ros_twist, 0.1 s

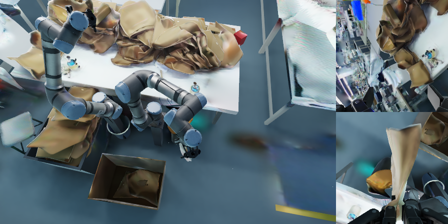R -279 -491 1149, 28 10 -95, -48 87 -5, 10. L 162 248 1495, 57 64 -52, -49 -24 -84, 88. Camera -621 -458 2162, 44 8 -89, 20 -98 1

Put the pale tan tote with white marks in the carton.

right_twist: {linear: {x: -0.179, y: 0.227, z: -0.079}, angular: {x: 0.02, y: 0.05, z: -0.31}}
right_gripper: {position: 0.000}
left_twist: {linear: {x: 0.000, y: 0.000, z: 0.000}, angular: {x: 0.00, y: 0.00, z: 0.00}}
left_gripper: {position: 0.088}
